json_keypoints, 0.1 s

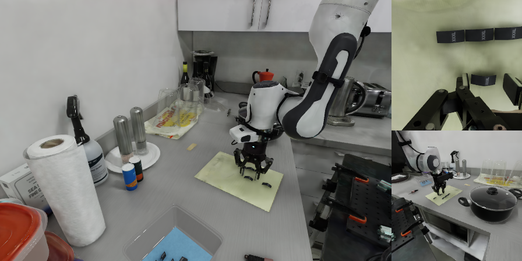R 446 96 20, 0 0 -100, -99 -16 0, 48. Camera 259 645 495, 56 -69 -47, -77 -63 1
{"arm": {"points": [446.0, 96.4, 140.2, 479.4, 102.0, 20.2, 412.4, 91.0, 20.3]}}

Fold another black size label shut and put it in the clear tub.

{"arm": {"points": [445.7, 97.4, 138.3, 479.4, 103.5, 18.4, 412.5, 92.8, 18.2]}}
